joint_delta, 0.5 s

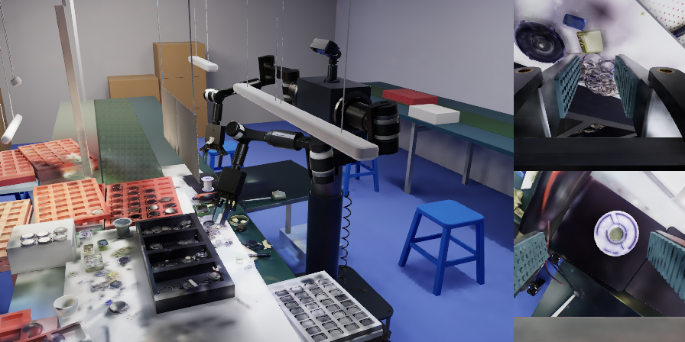R joints -5 6 -106 92 73 -17, 420 -420 142, 17 14 -98, 61 -79 0, 82. L joints 9 95 -57 130 -90 -97, 537 133 114, 43 30 -85, -56 83 0, 31. Camera 942 1677 896, -32 -88 -34, -94 34 0

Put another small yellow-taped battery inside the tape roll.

R500500500500500500502 L514510519512512504499
